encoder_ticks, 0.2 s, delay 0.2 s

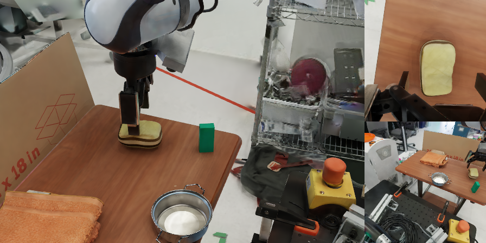R joints -3 37 -13 -101 10 136 -39, 636 -168 59, -2 1 -100, -29 96 1, 87. Camera 263 454 582, 33 -74 -59, -91 -41 0
2012,2464,1900,900,2165,3592,1609,87

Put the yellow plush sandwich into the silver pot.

2009,2483,1906,891,2169,3638,1601,87
